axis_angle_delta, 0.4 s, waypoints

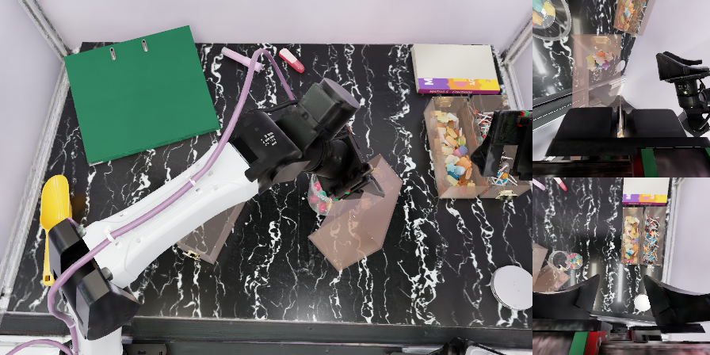R 334 -366 245, 71 9 -70, 6 -100 -7, 87. L 263 -148 259, 17 -69 -70, 26 -66 71, 2. Camera 7 1 850, 41 3 -91, 3 -100 -2

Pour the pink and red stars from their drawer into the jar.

right rotation: 0.38 -0.71 0.60 0.1
left position: 1.1 1.2 -0.4; rotation: -0.42 0.88 -0.24 16.2; gripper: 0.0
